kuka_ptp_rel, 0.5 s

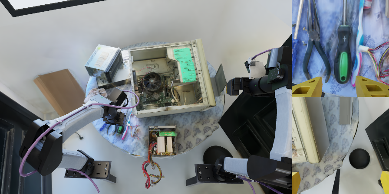R joints -13 78 97 -83 -7 -11, 279 -351 310, 46 3 -89, 2 -100 -2, 93. L joints -30 82 51 -51 0 -21, 222 183 77, 12 -6 -99, -17 -99 4, 34. Camera -100 18 861, 52 3 -85, 3 -100 -1

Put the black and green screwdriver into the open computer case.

L: PTP_REL {A1 -0.34, A2 0.21, A3 0.14, A4 0.03, A5 -0.33, A6 -0.11}
L: GRIP(33.8)
